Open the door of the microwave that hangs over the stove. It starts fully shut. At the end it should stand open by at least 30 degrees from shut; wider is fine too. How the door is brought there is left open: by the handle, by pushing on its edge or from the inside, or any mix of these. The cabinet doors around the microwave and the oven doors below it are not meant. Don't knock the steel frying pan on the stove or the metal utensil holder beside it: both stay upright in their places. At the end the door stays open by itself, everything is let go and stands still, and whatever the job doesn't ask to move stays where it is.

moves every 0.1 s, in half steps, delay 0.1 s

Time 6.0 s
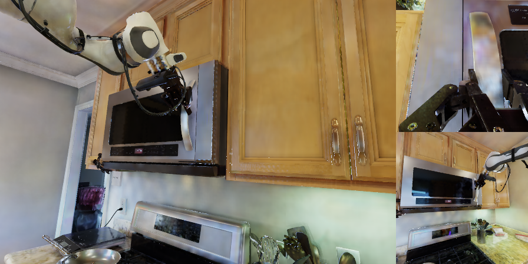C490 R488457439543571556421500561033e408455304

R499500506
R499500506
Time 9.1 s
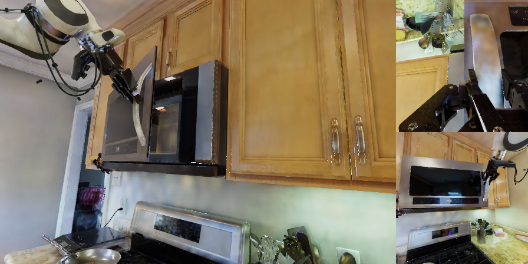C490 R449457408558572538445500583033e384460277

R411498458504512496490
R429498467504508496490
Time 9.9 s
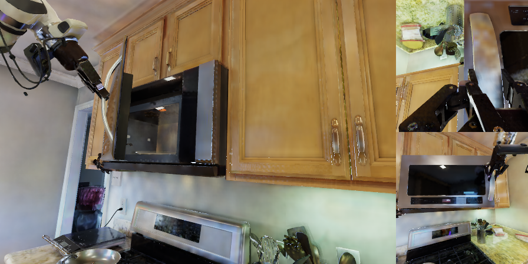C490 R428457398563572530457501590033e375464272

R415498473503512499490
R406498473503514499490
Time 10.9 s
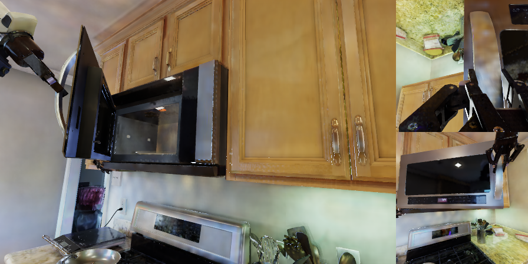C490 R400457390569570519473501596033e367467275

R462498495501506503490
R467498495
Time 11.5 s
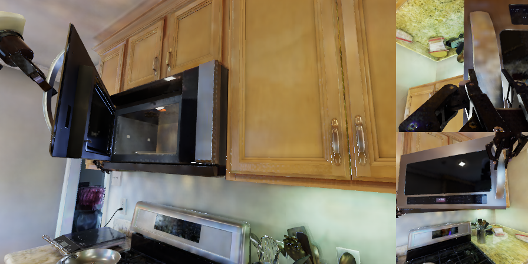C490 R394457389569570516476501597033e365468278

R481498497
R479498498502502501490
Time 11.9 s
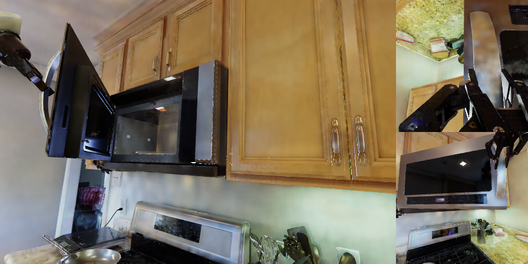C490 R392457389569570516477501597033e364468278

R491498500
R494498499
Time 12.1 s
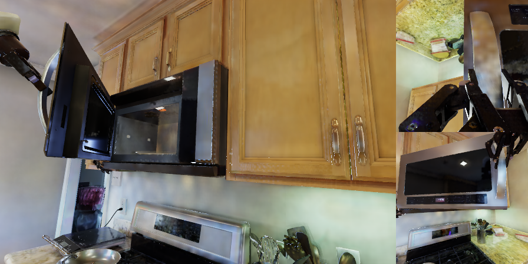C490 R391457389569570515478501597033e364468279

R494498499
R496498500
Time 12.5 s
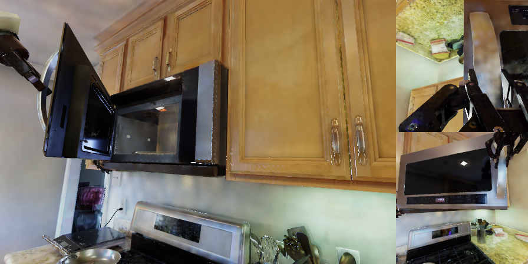C490 R391457389569571515478500597033e364468279

hold
hold
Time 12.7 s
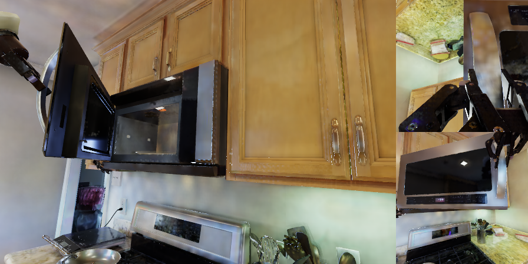C490 R390457389569571516478500597033e364468279

hold
hold
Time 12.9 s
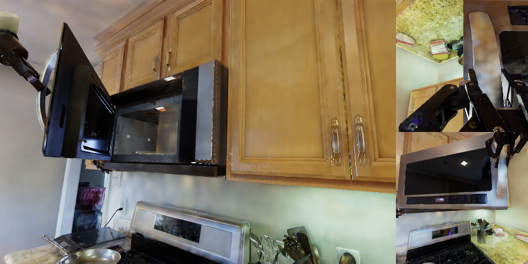C490 R390457389569571516478500597033e364468279

R503498499501500498529
R504498500501500498529
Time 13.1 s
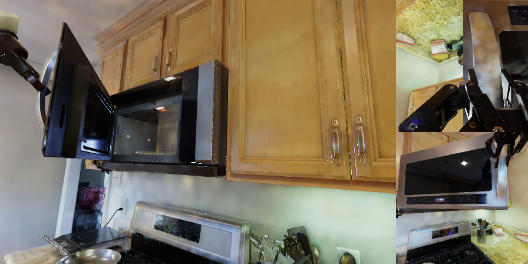C490 R390457389569571516478500597033e364468279

R504498500501500498529
R505502498498502499522
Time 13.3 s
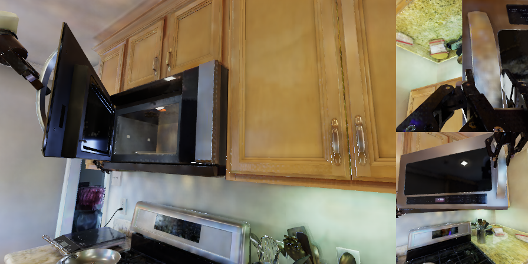C490 R390456389569571517477499597048e364468279

R508506497497502501513
R507506499497502501505
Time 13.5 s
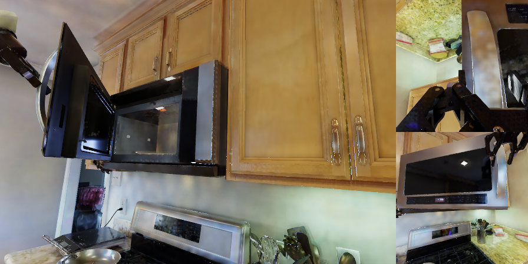C490 R390456389569570517477499597062e363468279

R505506498
R504506497
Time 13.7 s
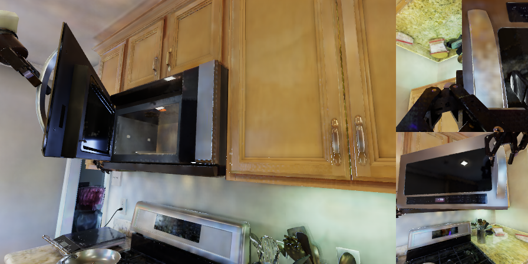C490 R391456389569570516478499598062e363468279

R501506498
R499506497
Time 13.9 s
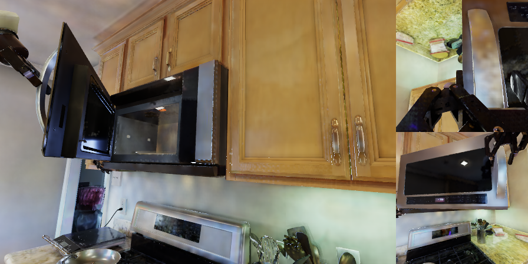C490 R391456389569570516478500598062e363468279

R499506497
R499504497
R499504497
R495500497500500500526
R493496496500500500526
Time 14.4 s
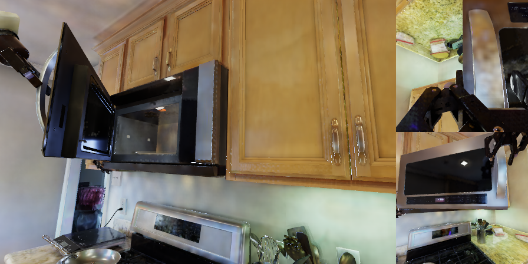C490 R391456389569570516478500598064e363468279

R477480493500500500523
R462464490500500500515
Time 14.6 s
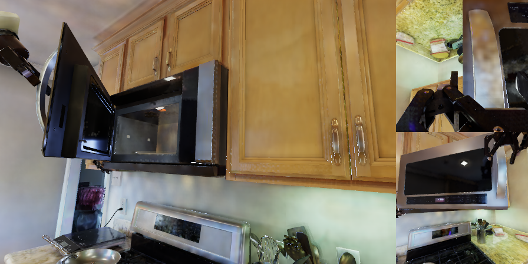C490 R391456389569570516478500598081e363468279

R445444486500500500506
R435428487
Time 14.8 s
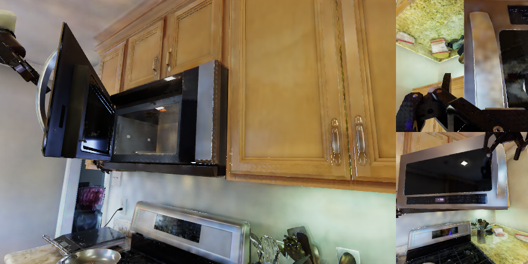C490 R387454387569570516478500597088e363468281

R439428492
R449430495
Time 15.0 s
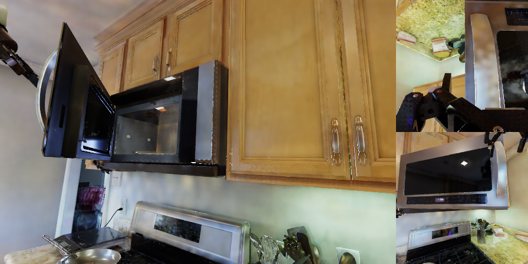C490 R381450386570570516478500598088e362468284

R471448499
R487462503
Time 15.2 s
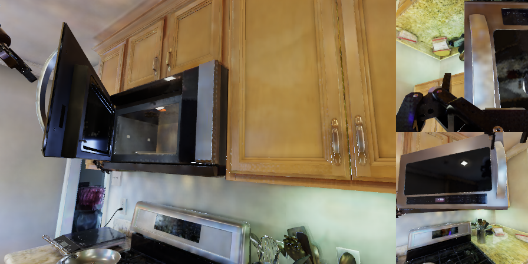C490 R378446386570570516478500598088e361468287

R498476504
R501484503
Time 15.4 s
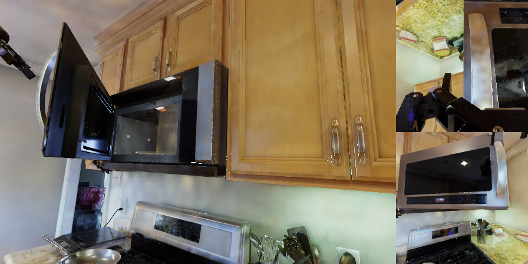C490 R377445386570570516478500598088e362468289

R502486501
R500488500
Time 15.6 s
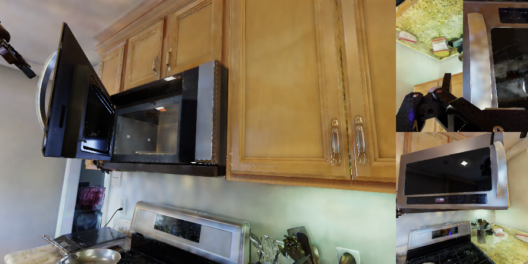C490 R377445386569571516478500597088e362467290

R502490501
R503492499
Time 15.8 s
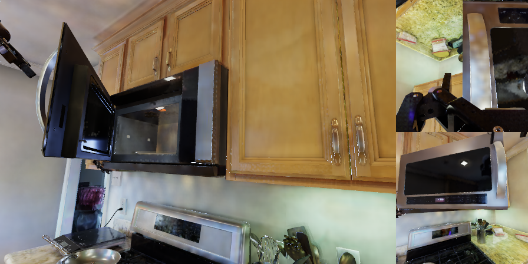C490 R377444386569571516477500597088e363467291

R503496499
hold
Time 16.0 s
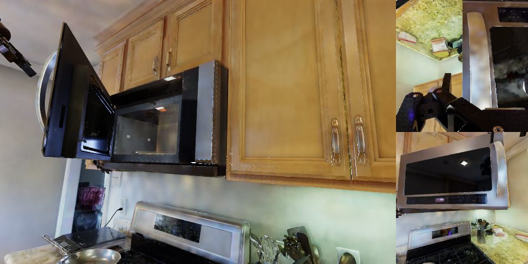C490 R378443386569571516478500597088e363467291

hold
hold
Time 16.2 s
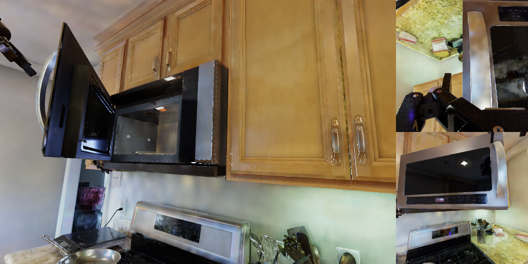C490 R378443386569571516478500597088e363467291

hold
hold
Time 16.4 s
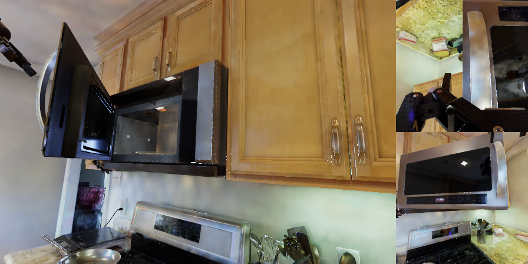C490 R378443386569571516478500597088e363467291

hold
hold
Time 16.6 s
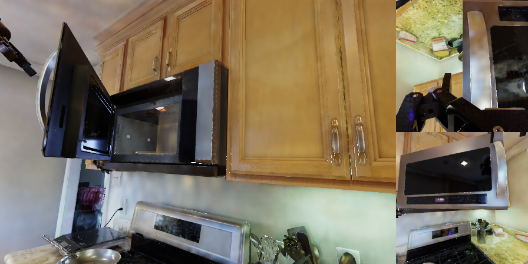C490 R378443386569571516478500597088e363467291

hold
hold
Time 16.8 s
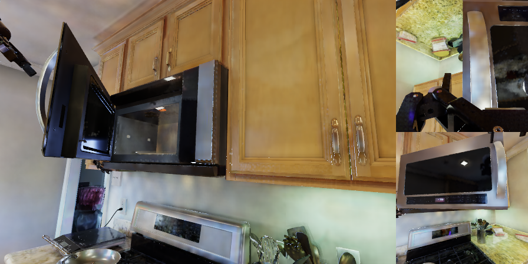C490 R378443386569571516478500597088e363467291

hold
hold
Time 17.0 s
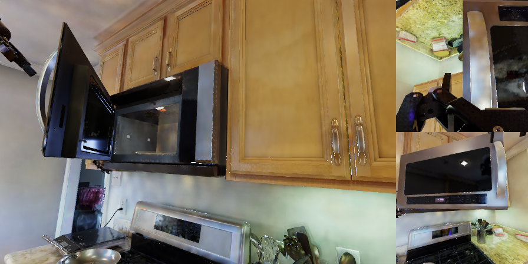C490 R378443386569571516478500597088e363467291

hold
hold
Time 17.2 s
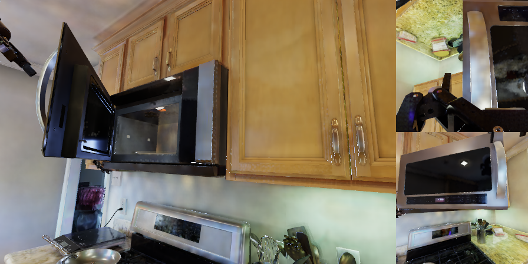C490 R378443386569571516478500597088e363467291

hold
hold
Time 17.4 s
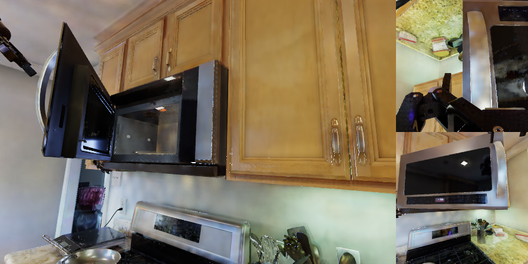C490 R378443386569571516478500597088e363467291

done
